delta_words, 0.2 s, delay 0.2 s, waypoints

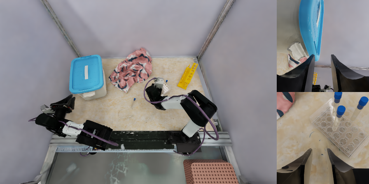R 112 791 459, 18 41 89, 98 2 -21, 25. L -446 644 323, -5 7 100, 1 -100 7, 28. Camera 859, -3 87 48, 100 3 0

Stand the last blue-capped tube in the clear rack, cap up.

R left 28 down 9 near 32 tipnear 19 cw 1 tipleft 5 open 1 L right 0 tipright 1 open 1
